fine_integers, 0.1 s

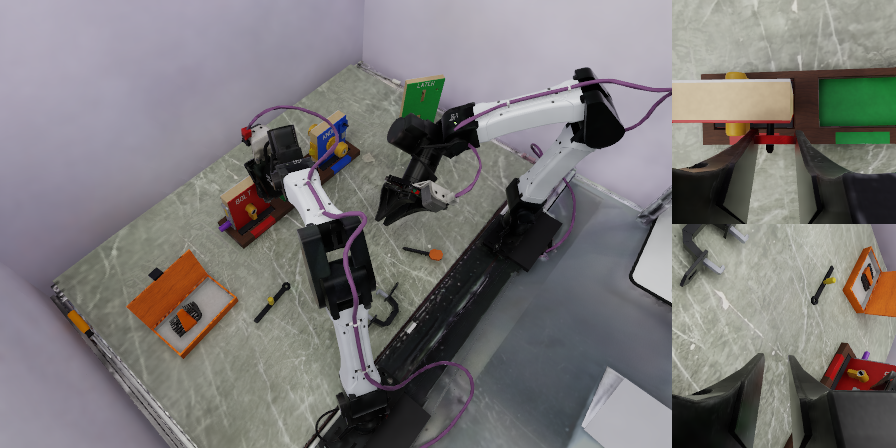R 207 -8 166, -17 82 -54, 58 53 62, 22. L 496 89 122, 75 0 -66, -6 -100 -6, 32. Camera -47 446 939, 36 -41 -84, -75 -67 0
20694,-818,16641,-6377,-23444,-11825,2235,49552,8860,12246,-28291,1291,-12819,3165

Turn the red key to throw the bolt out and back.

20686,-821,16638,-6363,-23448,-11816,2234,49738,9134,12065,-28415,1166,-12801,0
